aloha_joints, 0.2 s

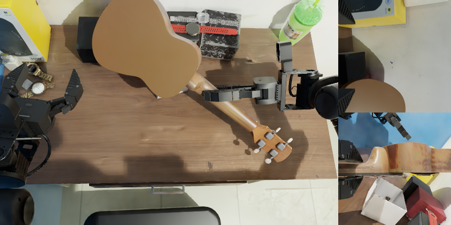R joints -29 -53 26 -88 -73 57 56, 448 -149 120, 4 96 -26, 58 -24 -78, 26. L joints 7 8 14 -155 14 69 -9, 483 235 223, 95 -14 -28, -14 -99 2, 108. Camera 158 10 867, 30 -6 -95, -3 -100 6
[0.121, 0.135, 0.245, -2.710, 0.246, 1.208, -0.158, 1.00, -0.506, -0.933, 0.453, -1.542, -1.266, 0.986, 0.984, 0.24]

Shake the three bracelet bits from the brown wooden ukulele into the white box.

[0.121, 0.135, 0.245, -2.710, 0.246, 1.208, -0.158, 1.00, -0.519, -0.890, 0.464, -1.446, -1.309, 1.046, 1.015, 0.00]
